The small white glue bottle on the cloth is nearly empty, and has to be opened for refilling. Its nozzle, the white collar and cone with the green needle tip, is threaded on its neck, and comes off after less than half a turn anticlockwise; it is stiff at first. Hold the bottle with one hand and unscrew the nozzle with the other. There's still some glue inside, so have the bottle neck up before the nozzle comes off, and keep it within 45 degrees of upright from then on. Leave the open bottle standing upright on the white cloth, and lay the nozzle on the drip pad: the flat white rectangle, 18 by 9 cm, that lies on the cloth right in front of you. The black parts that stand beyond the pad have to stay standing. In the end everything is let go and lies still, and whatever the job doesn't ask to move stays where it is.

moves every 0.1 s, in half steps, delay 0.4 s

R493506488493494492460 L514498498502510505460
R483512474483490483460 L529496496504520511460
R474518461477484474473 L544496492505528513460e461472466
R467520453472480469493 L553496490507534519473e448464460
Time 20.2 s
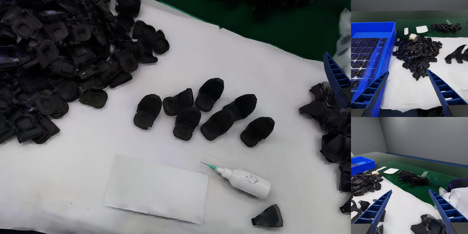C564 R614628341464526590593501537102e626619214 L461631303516556581598498482102e472622194

R468522452471478467500 L556500484506538520485
R465518453471478467500 L557498487505538518495
R465518453471478467500 L556496489507538519500
R464516454471476467500e571450560 L558494490506538520500
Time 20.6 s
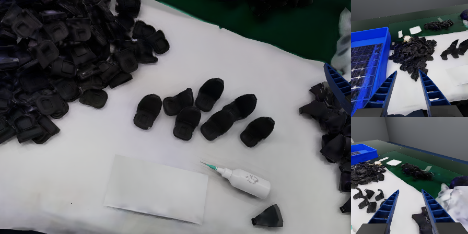C564 R611631337462540584590495543062e630617214 L466630303522555581595505470058e469620191

R466516455471476467500e574440572 L558494490507536519500e457478506
R469520452472476465500 L558492490509538519500e453476511
R467520453471476467500 L557496487506538520500
R464518454471476467500e558388620 L558492490507538519500
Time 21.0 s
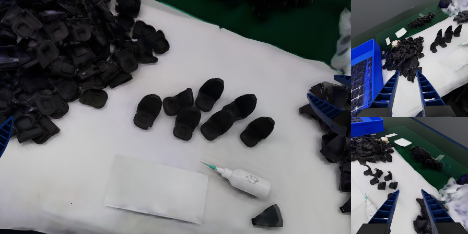C564 R604636324464569563579487560061e642611223 L479629299538556574579522443044e461615189

R471518453472476465500e543366633 L558492490509540519500
R477520454471476462500 L558494490509538519500
R477520456471476464500 L558492490507538519500e449474547
R475518459472476465500 L558492490508538521500e445468556
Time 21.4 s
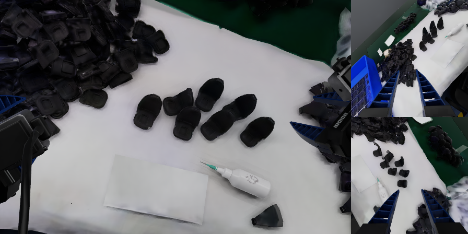C564 R597641314474588540565486574061e652598241 L491628297548558565557536426044e453611192

R474516461474478466500 L558494490508540521500
R471516462474476466500 L558494490509540519500
R476536467477478469500 L555492491509538519500
R482554472480482473500 L555492491509538519500e464460587
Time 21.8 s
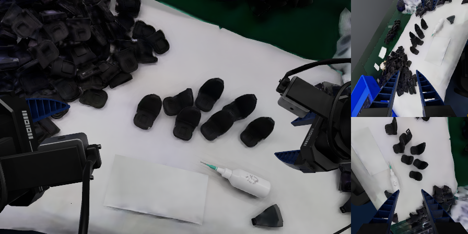C564 R592645304489598518551490585061e655577265 L501627295556562556533545417044e445608199

R494554480487492485500 L547492494508534517500e465454579
R499548493496496494500 L537496493504526515500
R504528497e488492507 L519498498503514508500
R501510494e492482507 L504498500e494490508
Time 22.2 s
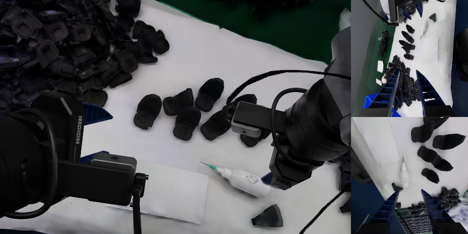C564 R586652294513599496534499594061e636565286 L514626293560568541498553415044e438604215

R505498504 Le494490499
hold
hold
hold
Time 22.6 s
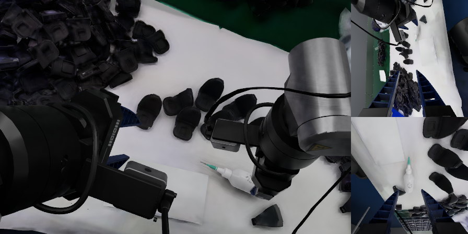C564 R585660292518598493531501595061e629567289 L520624292561572534481555419044e435599226

hold
R500514496500502500500
R501528494
R503538488498504499500
R504542486e486496507
R505542489e484488510
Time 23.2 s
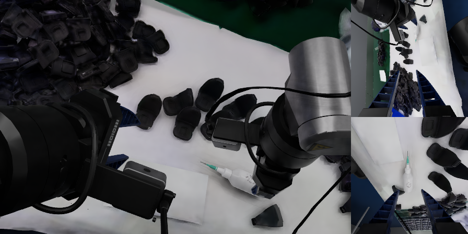C564 R585660292518598493532500595061e628566290 L520625292561572534481555419044e434598226

R510534498
R507528499
R504524495
R503514495e494492504
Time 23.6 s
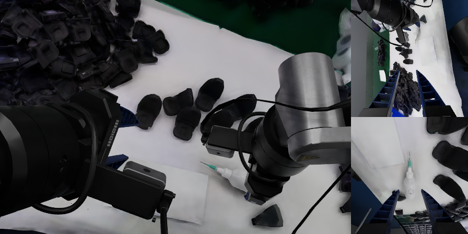C564 R585667290518598492534501594061e627568290 L520625292561572534481555418044e434598226

R502506496e493488506
hold
hold
hold
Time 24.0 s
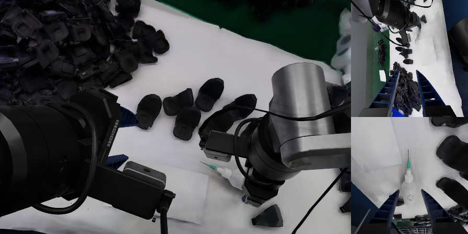C564 R587672290518598493534501594061e625569291 L520625292561572534481555418044e434598226

hold
R498500499500500500460
R500500500500500500460
R500500500500500500460
R500500500500500500466
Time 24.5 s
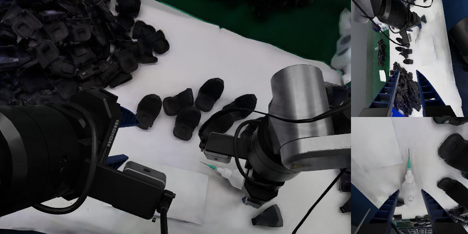C564 R587673290519598493534501594061e625567291 L520625292561572534481555418044e434598226

R500500500500500500466
R500500500500500500466
hold
hold
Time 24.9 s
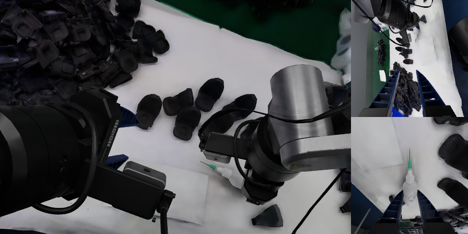C564 R587673290519598493534501594035e624567291 L520625292561572534481555418044e434598226

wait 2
R497484501503500504490 L512500499501504503500
R495468502504498506490 L521502497502510505500
R482462505512496521490 L533498496505518509500e498478552
R473464505519494535490 L539498496506522511500e500472566
R474474499521492541490 L539500496507524512500
R475486497521492541490 L542500495506524511500
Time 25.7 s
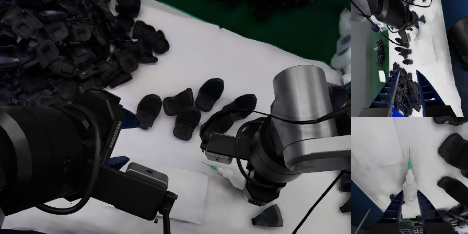C564 R587671290517598493534501594035e627566290 L521625291560573533479554419044e434597229

R477490493519492540490 L544498496506524511500e517474572
R479490492519492540490 L543496498507524512500e517464572
R480492491519494540490 L539500496507522514500
R483494490518494537490 L543500494506522511500
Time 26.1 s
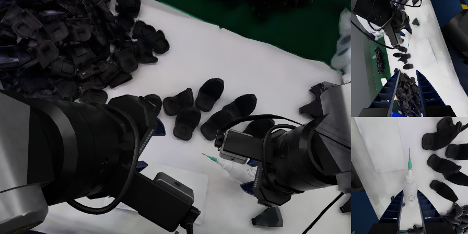C564 R581665292492599508529494596035e639561284 L528626289559577526463554425044e436594240

R481494489518494537490 L545498494506524510500e534470565
R479492492519494540490 L544500496506524511500e534458565
R482496491517494539490 L543508498505522513500
R486498496518494537490 L550512497506522511500
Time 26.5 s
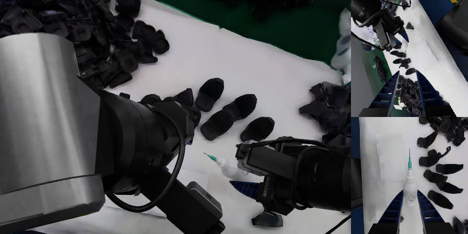C564 R575663293465591521525488596035e652560273 L536626288556580520448553433044e440591252

R488498497516496532490e527570391 L543518498506518507500e539478543
R493496501513500528490e514564405 L535522501505512504500e527472532
R503504499504502515490 L520522505502506505500
R504504502 L518518504
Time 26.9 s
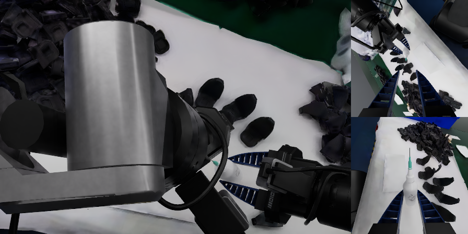C564 R568660292436570531523479595035e662566257 L546627287551585513432549445044e449585266

L512510503
L506502501e501488507
Le499486506
L498498504
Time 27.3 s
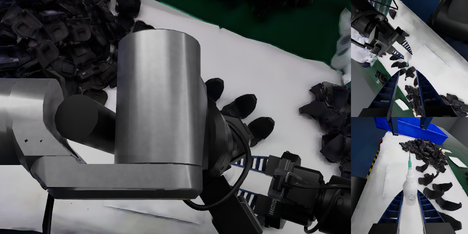C564 R566660292426558534525476594035e665576242 L552632287549586510427548451044e454583271

hold
hold
hold
L509514504
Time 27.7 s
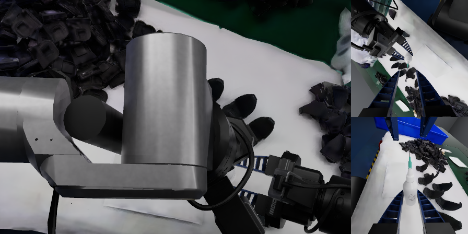C564 R566660292425557534525476594035e665576242 L553633287550586510427548452044e455582272

L518528504
L527540499
L529546500e525516507
L526544501e523512507
L523540502
L520530500
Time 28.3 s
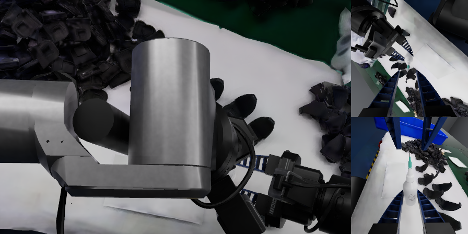C564 R566660292425557534525476594035e665576242 L554635288549586511427548452044e457584273

L514526498
L507514499
L504506497
hold
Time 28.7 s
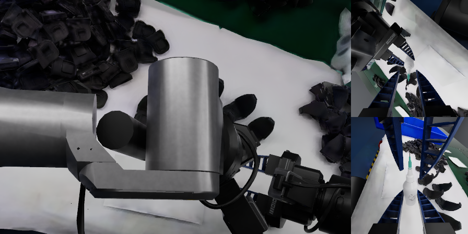C564 R566660292425557534525476594035e665576242 L560644289549586511427548452044e461587274

hold
hold
hold
hold
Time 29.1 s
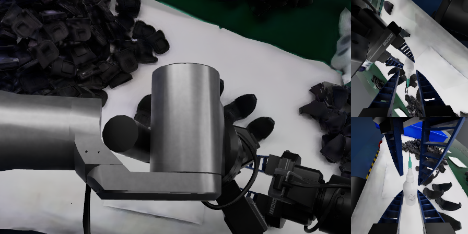C564 R566660292425557534525476594035e665576242 L561647289549586510427548452044e463589273

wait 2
L500500500500500500460
L500500500500500500460
L500500500500500500470
L500498500500500500484
L500498500500500500484
L500498500500500500484
hold
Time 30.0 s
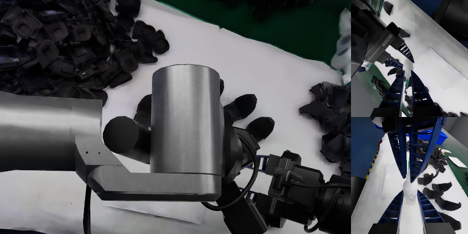C564 R566660292426557534525476594035e665576242 L561647289549586510427548452017e463589273

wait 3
L502500501480464495490
L502500501460430492490
L502500501456422490490
L502500501456422490490
L501500498456422490490
L501502498456422490490e504516491
L501502498456422490490e503508495
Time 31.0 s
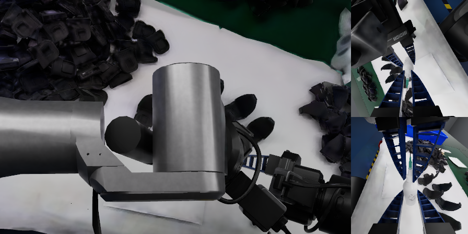C564 R566659292425557534525476594035e665576242 L561647289549587510450537422016e464592272

L501500498456422490490
L501502498456422490490
L503502499456422490490
L502500496474458494490e496492505
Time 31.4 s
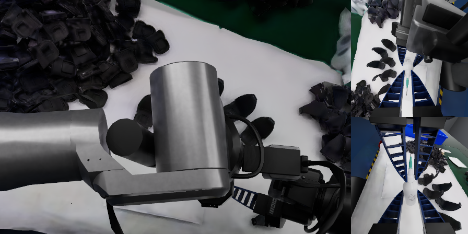C564 R566660292425557534525476594035e665576242 L562646289549587511508508401016e466598269

L498496495495492497490e483466518
R498496499 L497496496
L499496497
L498494499e490468517
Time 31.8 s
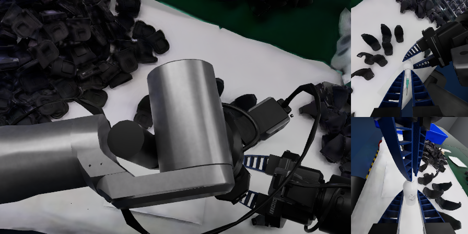C564 R567660292426558534525476594035e665576242 L562646289549587511558477422016e468602267

L496492498e485458522
L495492497
L495492497
L496492498
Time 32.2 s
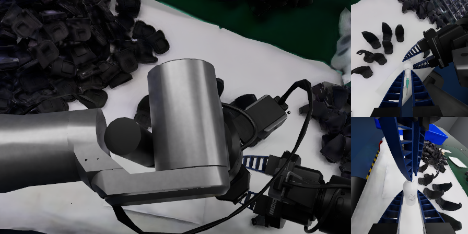C564 R566660292425557534525476594035e665576242 L562645289549587511559476423016e465598269

L494494499e491470514
L492494498e489464515
L491498500
L494498499
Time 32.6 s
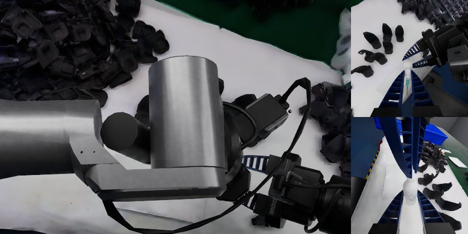C564 R566659292425557534525476594035e665576242 L561643288549586511559476423016e463592272

L495496497
L494494499e494478508
L494494499e494474508
L493498501
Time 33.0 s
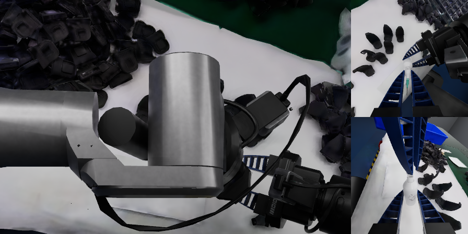C564 R566659292425557534525476594035e665576242 L560642288549586511559476423016e462588273

L496502498
L496504498
L496504498
L496502500
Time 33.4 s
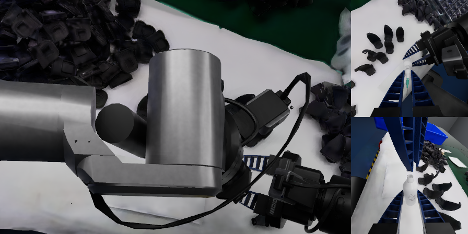C564 R566659292425557534525476594035e665576242 L560640288549586511559476423016e461585274

hold
hold
hold
hold
R502502496501510507490 L486510498507502494490
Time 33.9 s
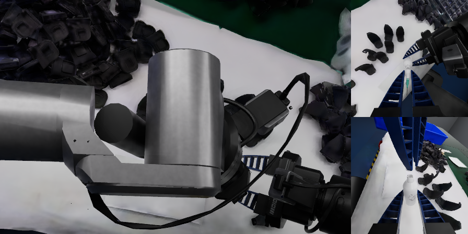C564 R566659292425557534525476594035e665576241 L559640288549586511559476423016e460585274

R504504491503522512490 L469516494515506487490
R510510483501534521490 L461536493522510482490
R514510480502540528490 L463548494527512475490
R519514478502544528490 L472562489527512475490
R521514479501544527490 L478568490527510475490
R518512480502544528490 L482572491525510474490
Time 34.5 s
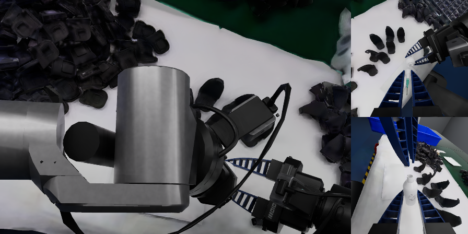C564 R567659291425551543535475590035e663582230 L556642288556581517554479419016e453587268

R518512480502544528490 L481574493525510474490
R516514479501544527490 L484566497523508480490e496530452
R516514481503542526490e417518441 L485562495518506486490
R515518483502536523490e438518468 L495542497510504489490
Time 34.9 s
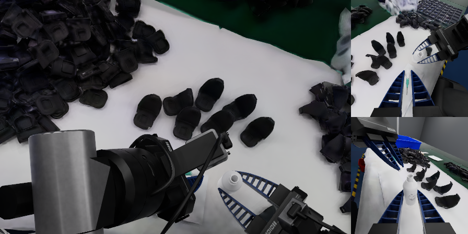C564 R569661287432535565563482575035e651593200 L552653288573563527542490410016e441594250

R507526481500530520490 L495534497504502495490
R501526487500518513490 L499524502
R497526492499506506490e499516515 L500524500
R497518501e516514523 L503522499
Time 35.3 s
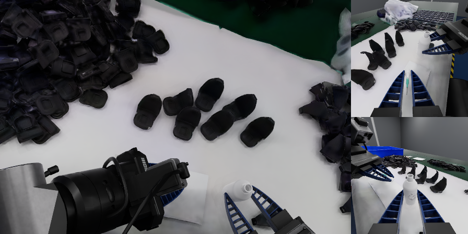C564 R573662284450520584585494552035e634598184 L549665287583547531536498407016e439599242

R491512500 L503518499
R495506502 L501510498
R496502500 L500504500
R496500500
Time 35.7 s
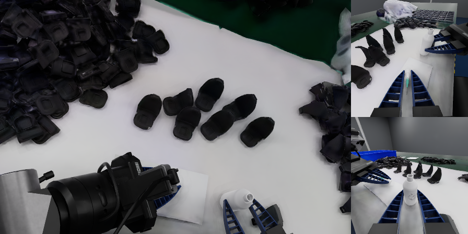C564 R574667282458517589591501542035e628601182 L549670287584545531535499406016e441601242

R496500500
R496500500
R496500500
hold
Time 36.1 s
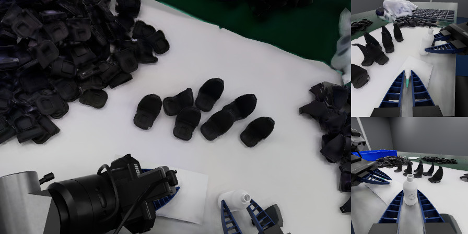C564 R574669282457517589590501543035e629602184 L549672287583545531535499406016e442601242

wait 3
R500500500500500500529 L500500500500500500530
R500500500500500500529 L500500500500500500530
R500500500500500500524 L500500500500500500524
R500500500500500500505 L500500500500500500506
hold
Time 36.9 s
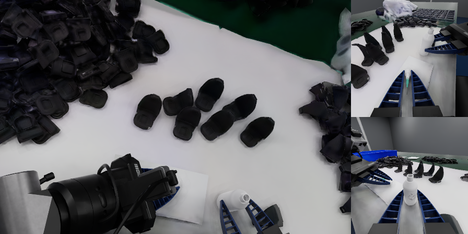C564 R573669282457517589590501543037e629602184 L549672287583545531535499406019e442602242

hold
hold
hold
hold
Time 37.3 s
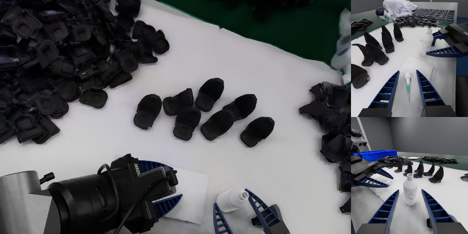C564 R573668282457517589590501543062e629602184 L549672287583545531535499406045e442601242

R506496487 L496488498
R512492475 L491474496
R520488457 L485460495
R525482448 L481454493
R525462443 L475442493
R524442445e539430474 L469432490
